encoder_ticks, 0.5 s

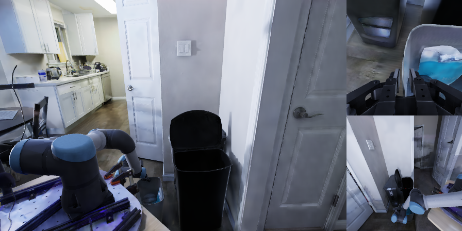R joints -143 19 47 -165 -131 67, 567 397 293, 50 -45 -74, -58 -81 10, 17. Camera -131 -569 1262, 69 65 -33, 68 -73 -2
425,2260,2582,169,552,2815,17

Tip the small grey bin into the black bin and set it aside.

423,2247,2601,162,552,2813,0
